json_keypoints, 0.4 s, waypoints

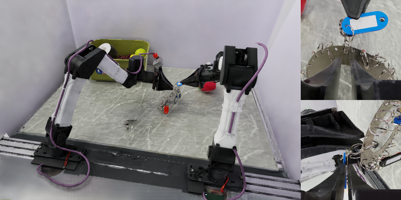R 388 -154 157, 23 89 -38, -16 -36 -92, 4. L 384 -96 126, 10 -99 -9, -99 -10 5, 13. Camera -452 -143 705, 77 14 -62, 17 -98 0
{"right": {"points": [360.1, -261.3, 202.8, 389.8, -149.8, 167.7, 386.1, -158.2, 146.0]}, "left": {"points": [372.3, 22.9, 137.2, 367.6, -97.8, 127.1, 400.8, -94.3, 125.4]}}

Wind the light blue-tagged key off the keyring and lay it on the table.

{"right": {"points": [359.7, -262.9, 203.1, 390.0, -152.4, 166.1, 386.5, -159.4, 147.7]}, "left": {"points": [378.5, 13.3, 140.7, 370.6, -107.2, 131.0, 404.0, -104.7, 130.2]}}
